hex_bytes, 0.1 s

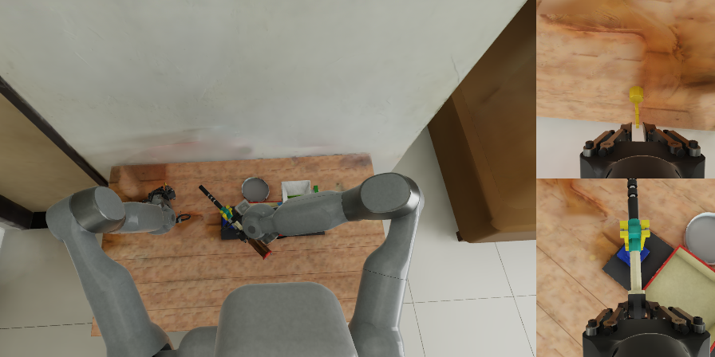R -74 1160 362, -20 96 19, 72 1 70, 25. L -392 1190 552, -18 71 68, -97 0 -26, 17. Camera 1272, 0 90 44, 100 0 0

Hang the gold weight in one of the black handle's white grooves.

800800800800800800FFF7FA7FD81B800800800D16
